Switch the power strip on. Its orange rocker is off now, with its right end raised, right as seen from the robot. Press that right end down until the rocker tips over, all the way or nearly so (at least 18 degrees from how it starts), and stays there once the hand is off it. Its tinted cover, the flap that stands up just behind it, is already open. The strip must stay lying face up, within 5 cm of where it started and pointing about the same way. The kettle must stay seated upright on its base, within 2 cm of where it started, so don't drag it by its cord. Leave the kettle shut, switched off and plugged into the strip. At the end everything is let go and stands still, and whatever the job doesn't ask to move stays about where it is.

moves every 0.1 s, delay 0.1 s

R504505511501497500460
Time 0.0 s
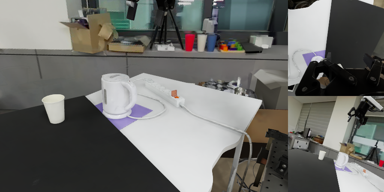C524 R499518386477597497427481434088e616444326

R509510522502493500460
R518521544505486501460
R524530561507482501460
R528537572509479502460
R529541575510477501460
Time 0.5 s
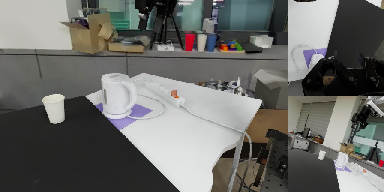C524 R504524398477597496436482425054e615444329

R528543574510476501460
R527544572510476501460
R525545571510476501469
R524546570510476502478
R522547569510475502487
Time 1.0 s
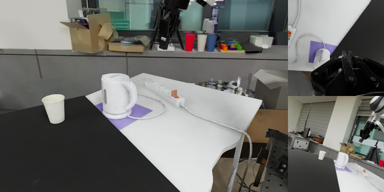C524 R517542427476597500463491407004e607444340

R521547569509476503500
R520548570509476503500
R519548572509476502500
R518550572510476502500
R517552573510476502500
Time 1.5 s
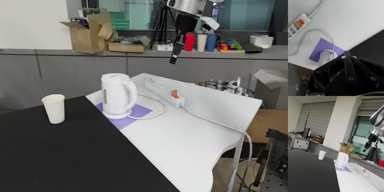C524 R527559447474596501490499401000e597447352

R517554572510476502500
R517555573510476502500
R516556572510476502500
R514557572510476502500
R511554567510477502500
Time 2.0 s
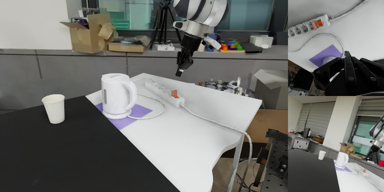C524 R537579470472596503519509402000e586457370

R509550562509479503500
R505542553508483503500
R503534546507485503500
R500524537506489503500
R497516530505491503500
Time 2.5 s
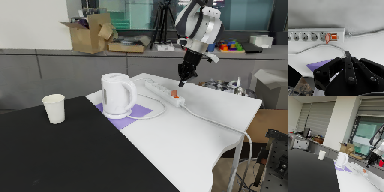C524 R544597487471596503541515410000e583471387

R495509523504494503500
R495504518504496503500
R495501513503497503500
R495499510502498503500
R495498508502498503500
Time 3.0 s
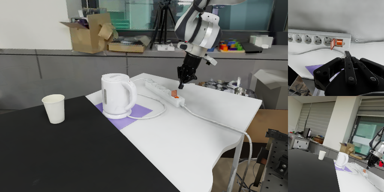C524 R545601493470595504546518413000e583476392

R495498507502499503500
R495498506502499503500
R496498506
R497499506
R499500505
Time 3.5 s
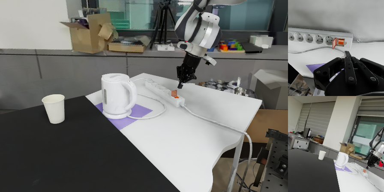C524 R544601494468595504547520414000e583477392

R499500503
hold
hold
hold
hold
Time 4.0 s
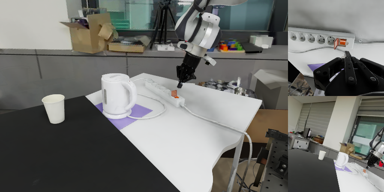C524 R543601495467594505547521414000e584478393

hold
R500510505
R500521510
R500527512
R499531512
R498527511
R497522509
R497515508
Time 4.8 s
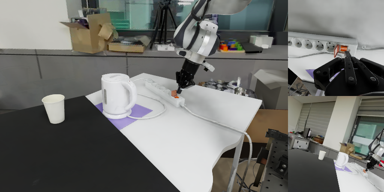C524 R543610497468595505547521414000e583484397

R497511506
R497509505
R498508504
R498508503
R499508503
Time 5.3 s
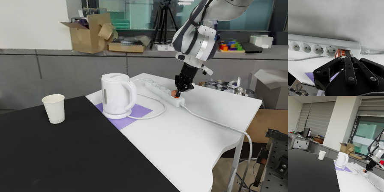C524 R543615499468594505547521414000e582488399

R499509502
R499510501
R499511500
R499513500
R499515500
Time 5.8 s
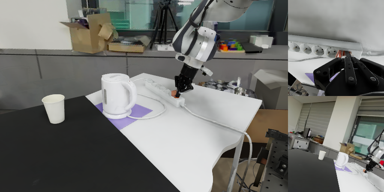C524 R543616500467594506547521414000e583488400

R499518499
R500518499
R500518498
R500518498
R500518498
R500518498
R500518498
R500518498
R500518498
R501506497
R502494496
R505479490
R509464484
R512446477
R517432470
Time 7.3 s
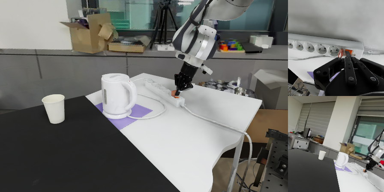C524 R542612500466594507546523414000e583486398

R518433466497500498540
R518440464496500497540
R516457465495500497540
R514471469495500496540
R512485473495501496540
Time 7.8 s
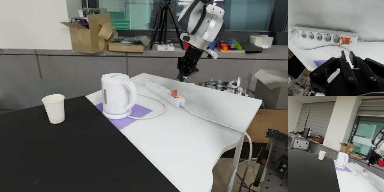C524 R545591497464593509546526415024e587473391

R510493477495501496540
R509496479495501496540
R508497481495501496540
R508496482496500496534
R507495483496500496526
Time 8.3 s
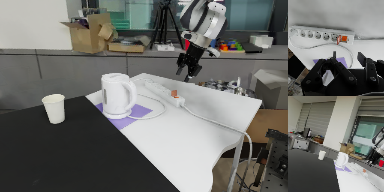C524 R546590495465593508546525415066e588470388

R506494486497500497517
R504494490498501498509
R502497494
R501499498
R500502500
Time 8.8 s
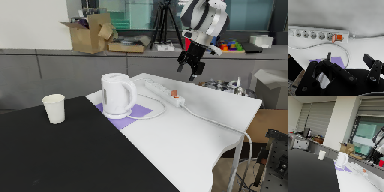C524 R547588491468595505546521414088e588468386

R500502502
R500502502
R499501503
R499501503
R499501503
R499501503
R499501503
R499501503
R499501503
R499501503
R499501503
R499501503
R499501503
R499502502
R500502502
hold
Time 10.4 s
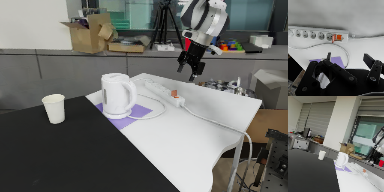C524 R547588491468595505546520414088e588468386

hold
hold
hold
hold
hold
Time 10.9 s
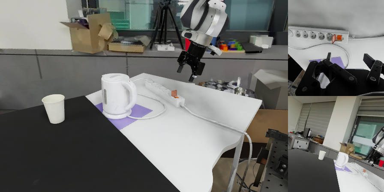C524 R547589491468595505546520414088e588468386

hold
hold
hold
hold
hold
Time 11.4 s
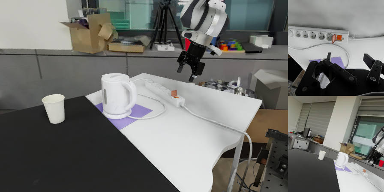C524 R547589491468595505546520414088e588468386

hold
hold
hold
hold
hold
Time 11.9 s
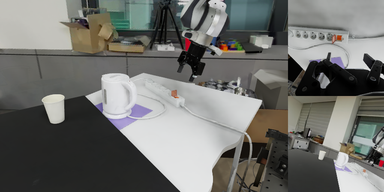C524 R547589491468595505546520414088e588468386

done
